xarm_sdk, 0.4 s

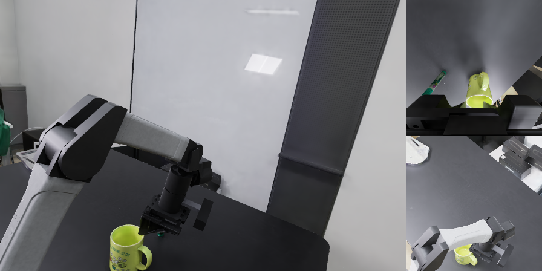R 351 -10 127, -3 21 -98, -96 -28 -3, 42. Camera -99 -365 559, 86 43 -28, 48 -87 14
arm.set_servo_cartesian([350.8, -9.5, 126.6, -178.1, 11.8, -73.1])
arm.set_gripper_position(478)

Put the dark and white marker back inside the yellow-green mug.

arm.set_servo_cartesian([379.1, -1.9, 140.1, -177.9, -12.4, -63.7])
arm.set_gripper_position(483)
